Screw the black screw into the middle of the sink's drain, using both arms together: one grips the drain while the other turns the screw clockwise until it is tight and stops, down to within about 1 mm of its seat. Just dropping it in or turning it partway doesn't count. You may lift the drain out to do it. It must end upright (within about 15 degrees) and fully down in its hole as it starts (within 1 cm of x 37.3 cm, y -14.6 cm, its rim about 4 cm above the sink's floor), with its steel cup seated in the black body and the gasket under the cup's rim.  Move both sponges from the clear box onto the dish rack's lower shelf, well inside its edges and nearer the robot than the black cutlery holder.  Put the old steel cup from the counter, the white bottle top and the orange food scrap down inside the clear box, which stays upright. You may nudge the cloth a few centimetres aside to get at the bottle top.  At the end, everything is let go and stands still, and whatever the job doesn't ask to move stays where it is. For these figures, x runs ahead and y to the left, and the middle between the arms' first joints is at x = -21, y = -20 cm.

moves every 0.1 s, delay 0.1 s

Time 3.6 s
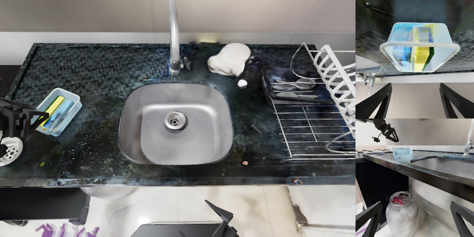C562 R513636250430499571571499570099e615637180 L403612317528572563408501539071e376555214

hold
hold
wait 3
L500507499
L501513499
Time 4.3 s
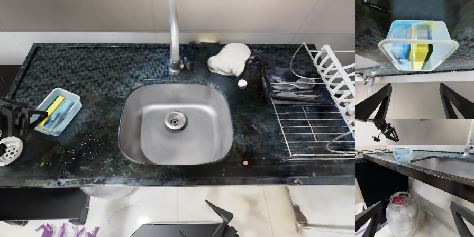C562 R513636250429499571571499570099e615637180 L403611318528571564408500539071e376556214

L503524499
L504532499499501500500
L504533498497502500500
L502527499497501500500
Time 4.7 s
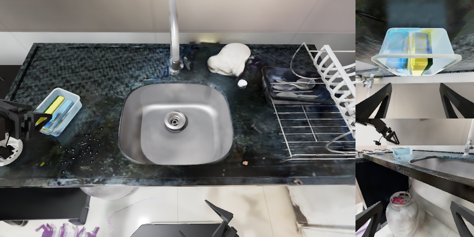C562 R513636250429499571571499571099e615637180 L403620318528571565408500540071e377557216

L499517501
L499517500
L500514499
L501512499
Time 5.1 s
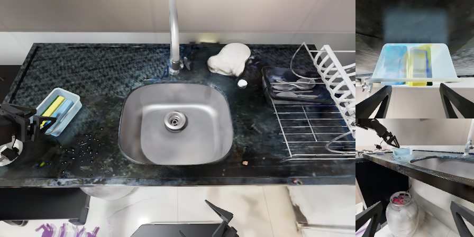C562 R513636250429499571571499571099e615637180 L402623319528571565408500539071e377558218

L502509498
L503508498
L503508498
L503508498
L503508498
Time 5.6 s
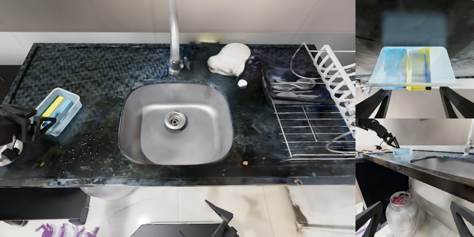C562 R513636250429499571571499571099e615637180 L402624319528571564408500539071e377558218

L502505499
L501502500
hold
hold
